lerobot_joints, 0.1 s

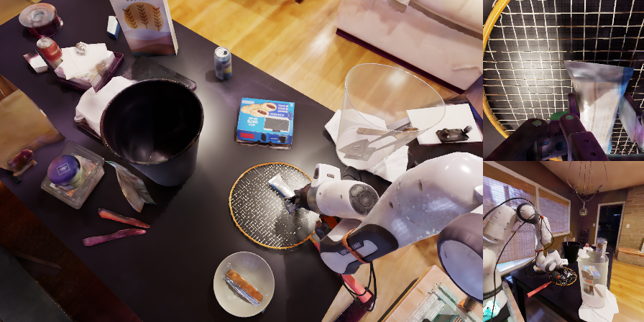R joints -17 30 -1 -144 -21 202 5, 534 -106 29, 45 -1 -89, 3 100 0, 37. Camera 373 244 959, 35 -30 -89, -65 -76 0
{"j1.pos": -17.3, "j2.pos": 30.1, "j3.pos": -1.0, "j4.pos": -143.9, "j5.pos": -20.5, "j6.pos": 202.1, "j7.pos": 5.0, "grip.pos": 42}

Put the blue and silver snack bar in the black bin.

{"j1.pos": -17.2, "j2.pos": 30.6, "j3.pos": -1.1, "j4.pos": -143.6, "j5.pos": -20.3, "j6.pos": 202.3, "j7.pos": 4.8, "grip.pos": 1}
